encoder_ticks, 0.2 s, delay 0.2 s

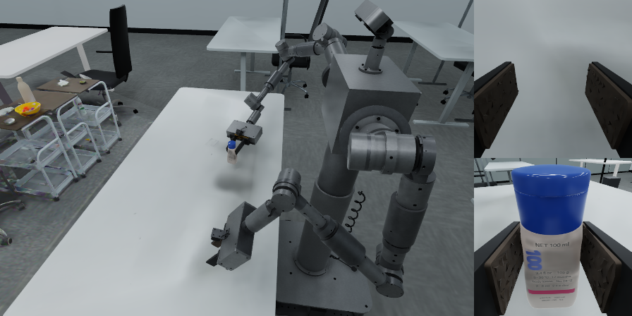R joints 129 -49 -150 -102 21 -12 42, 393 -122 111, 34 91 -22, 93 -36 -2, 36. L joints 94 113 -85 -137 6 95 -11, 364 426 155, 56 -4 -83, -3 -100 2, 50. Camera 247 849 833, 10 -78 -62, -99 -13 0
3511,1486,342,892,2285,1911,2526,36,3119,3333,1079,492,2117,3125,1922,50

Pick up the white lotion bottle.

3514,1486,340,898,2278,1900,2521,0,3114,3333,1084,499,2114,3123,1926,50
